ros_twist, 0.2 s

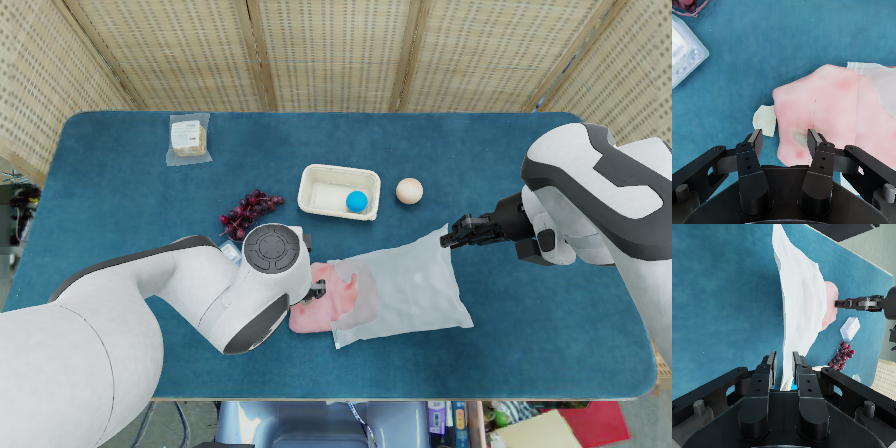R 494 -232 189, -7 60 -80, -9 79 60, 18. L 398 69 75, 1 2 -100, 11 -99 -2, 50. Camera 247 -19 860, 37 1 -93, 5 -100 1

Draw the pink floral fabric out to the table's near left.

right_twist: {linear: {x: -0.003, y: 0.004, z: 0.001}, angular: {x: 0.01, y: 0.00, z: -0.02}}
right_gripper: {position: 0.000}
left_twist: {linear: {x: -0.001, y: -0.002, z: -0.028}, angular: {x: 0.00, y: 0.00, z: 0.00}}
left_gripper: {position: 0.050}
